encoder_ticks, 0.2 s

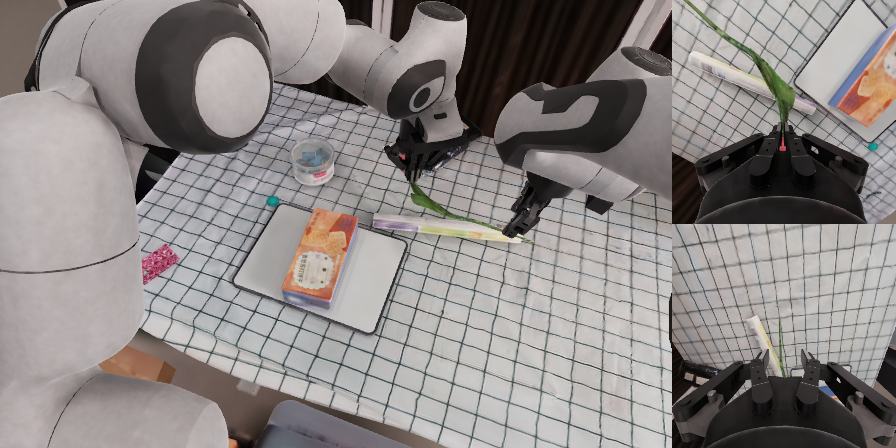R joints 16 15 -3 -120 15 137 52, 569 -88 164, 1 17 -99, -100 7 0, 50. L joints 13 32 -28 -103 19 130 73, 637 114 129, 0 -1 -100, -62 79 0, 3. Camera -3 0 795, 55 24 -80, 40 -92 -1
2235,2223,2009,685,2221,3606,2637,50,2198,2413,1726,875,2263,3530,2880,3

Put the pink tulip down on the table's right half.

2233,2268,2016,705,2229,3628,2617,50,2198,2413,1726,875,2263,3530,2880,0
